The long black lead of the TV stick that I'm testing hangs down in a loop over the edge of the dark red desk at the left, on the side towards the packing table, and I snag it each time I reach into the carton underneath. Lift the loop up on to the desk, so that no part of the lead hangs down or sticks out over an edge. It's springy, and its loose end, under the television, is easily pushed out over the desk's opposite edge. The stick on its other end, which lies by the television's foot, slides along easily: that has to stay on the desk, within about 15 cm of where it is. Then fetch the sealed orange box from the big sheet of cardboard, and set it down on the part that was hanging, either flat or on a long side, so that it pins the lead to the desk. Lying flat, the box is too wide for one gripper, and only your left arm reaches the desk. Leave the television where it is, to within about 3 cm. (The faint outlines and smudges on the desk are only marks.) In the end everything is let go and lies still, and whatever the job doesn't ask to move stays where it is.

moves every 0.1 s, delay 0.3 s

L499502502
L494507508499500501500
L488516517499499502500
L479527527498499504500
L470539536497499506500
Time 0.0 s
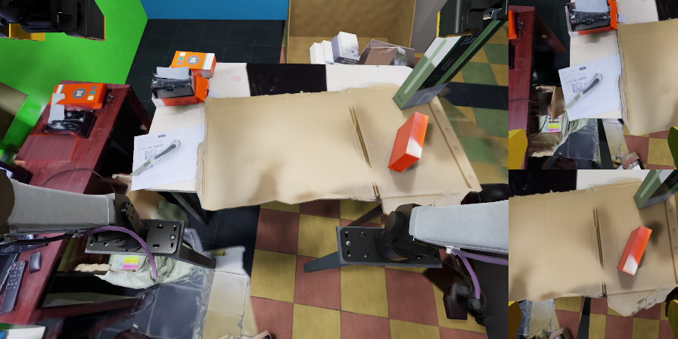C564 R586565341501588548600500498093 L423567345503589545600498497093

L461547542497500508500
L454556544497501509500
L447565542497501510500
L442573538497502511500
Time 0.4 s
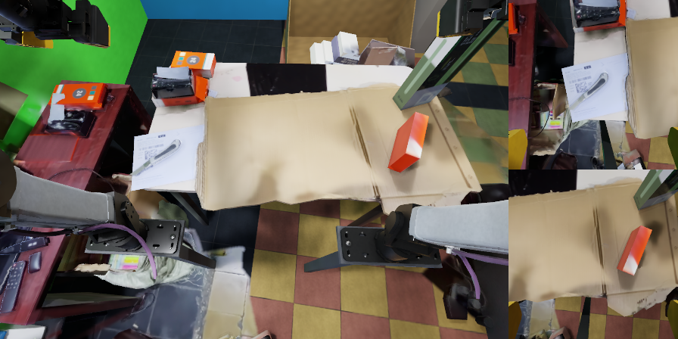C564 R586565341501588548600500498093 L417576352501591541600499500093

L439581531497502512500
L437587522497503512500
L438591511496503512500
L439593500495503512500
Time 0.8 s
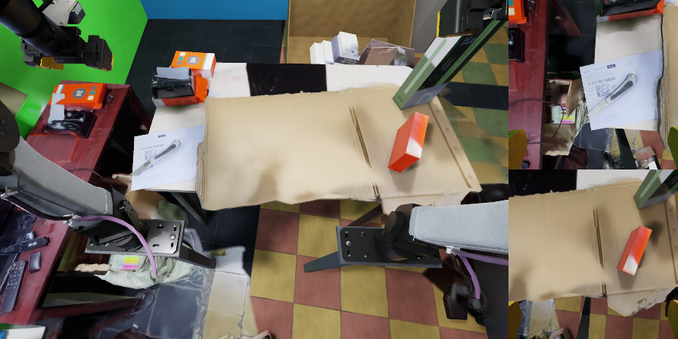C564 R586565341501588548600500498093 L402600361495595532600505502093

L444593489495503512500
L450591478494504511500
L457587468494504510500
L465581462494505510500
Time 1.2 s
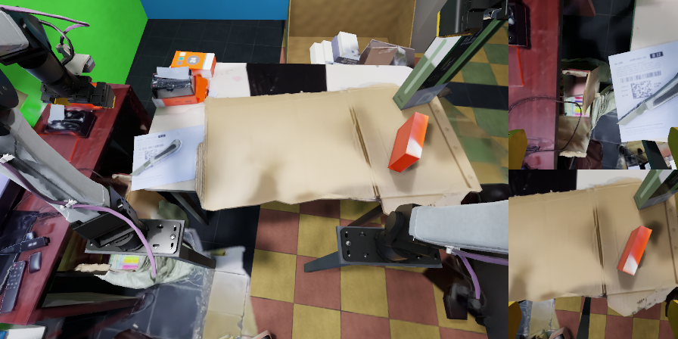C564 R586565341501588548600500498093 L384632360489597522599511502093

L473574457494505509500
L480565455494505508500
L486556456494505507500
L491546458494504506500
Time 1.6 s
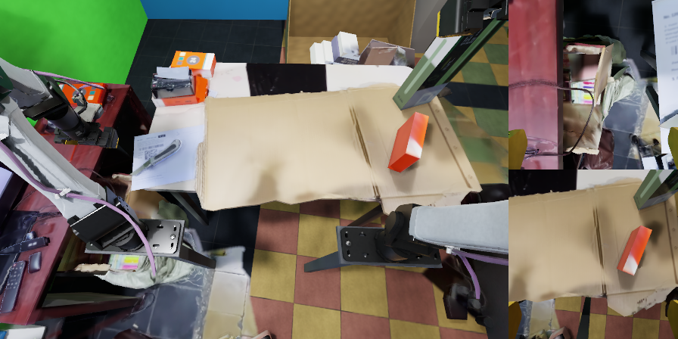C564 R586565341501588548600500498093 L374665343484598510599516499093

L495538462495504505500
L498530467495504504500
L500522474496503503500
L500515482497503503500
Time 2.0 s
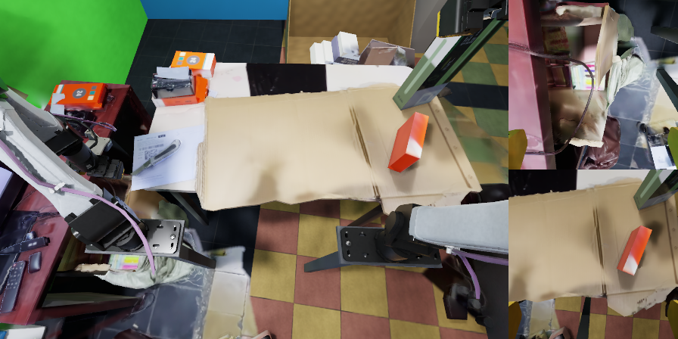C564 R586565341501588548600500498093 L373681328481598503598519497093

L500508490498503502500
L500506493498502501500
L502505494
L504505492497501499500
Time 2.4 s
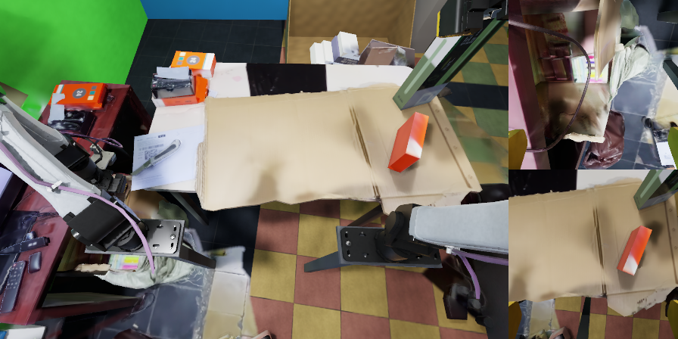C564 R586565341501588548600500498093 L373686323479598502598521495093

L505506491497501498500
L505506491496501498500
L505505492497501498500
L504503494
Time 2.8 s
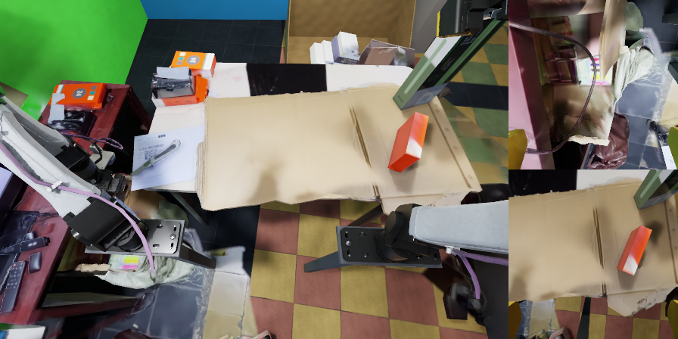C564 R586565341501588548600500498093 L372686323477597503597523494093

L503501496
L502501497
L501501499
L501500499
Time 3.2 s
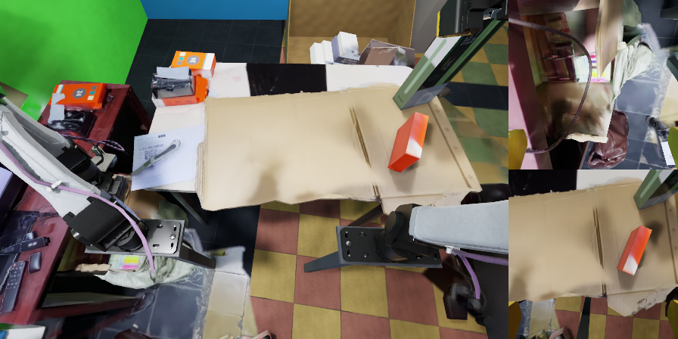C564 R586565341501588548600500498093 L372687322478598502597522493093

L498507499499500501494
L494513500500500502494
L488526501500500504483
L478533506502500507486
L474524512504500508493
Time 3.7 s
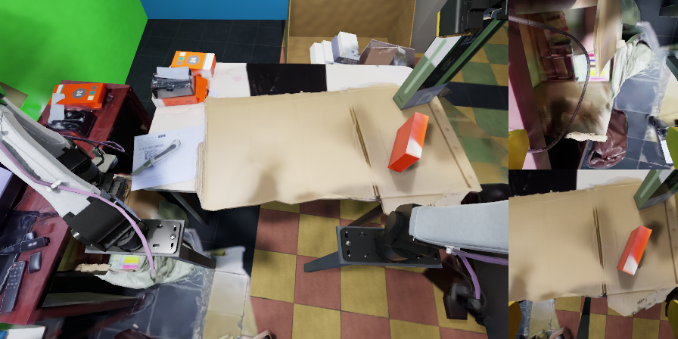C564 R586565341501588548600500498093 L373688320479598500597521492089

L470523515505501510487
L468524516505501511487
L472521515505501510493
L476522512504501508494
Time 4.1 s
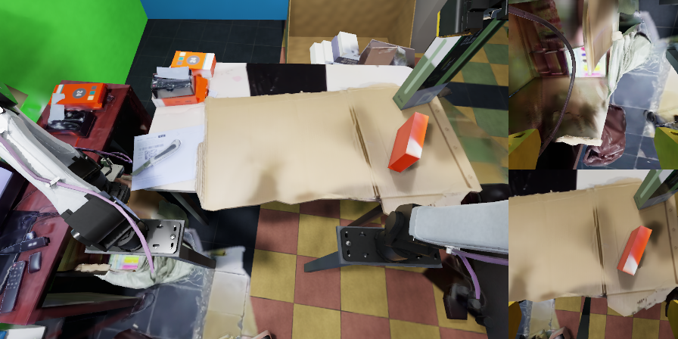C564 R586565341501588548600500498093 L373699317479598497597521492072

L476521512504501507494
L475523513504501507500
L478522512503500506500
L483513510503500504500
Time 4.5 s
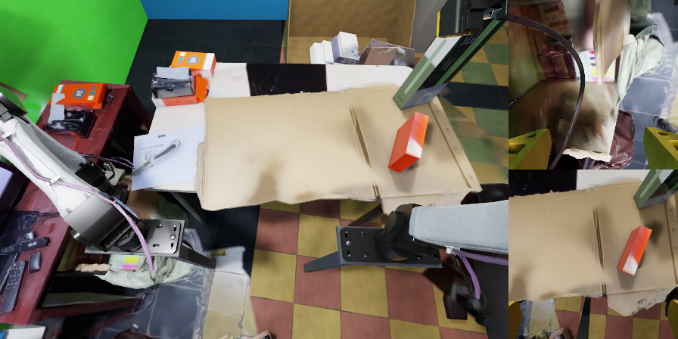C564 R586565341501588548600500498093 L368708318474597498596526491058

L484511510503500504500
L485510510503500504500
L486511510503500504500
L488508509503500503500
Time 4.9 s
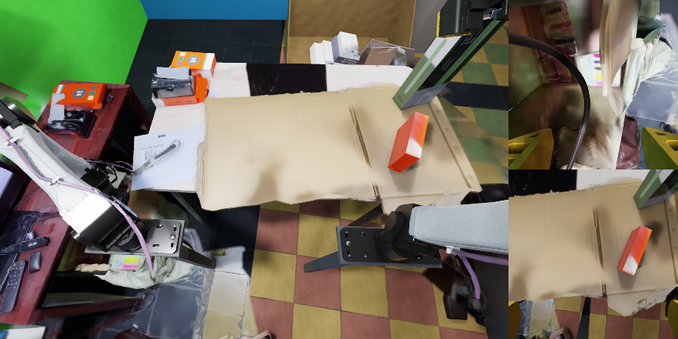C564 R586565341501588548600500498093 L365716319472596499596528491056

L489506508503500503493
L489505509503500503493
L489507509503500503500
L490506509503500503500
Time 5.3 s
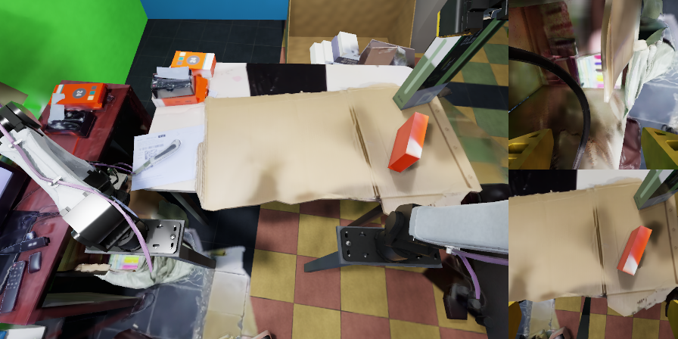C564 R586565341501588548600500498093 L364720319472596499596528491055

L491505509503500503500
L491504509503500503500
L490502509503500503500
L490500509503500503500
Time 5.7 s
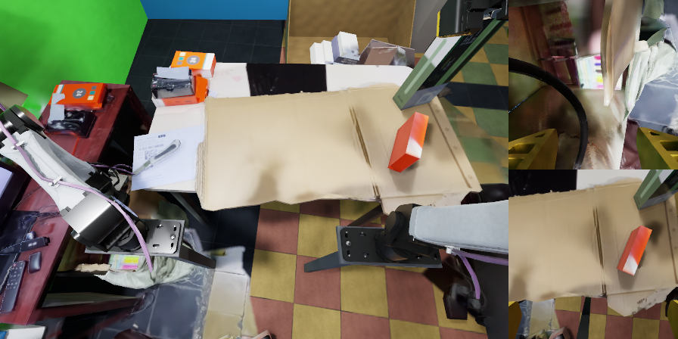C564 R586565341501588548600500498093 L364722319472596499596528491050

L490499509503500503500
L490498509503500503500
L490498509503500503500
L490499509503500503500
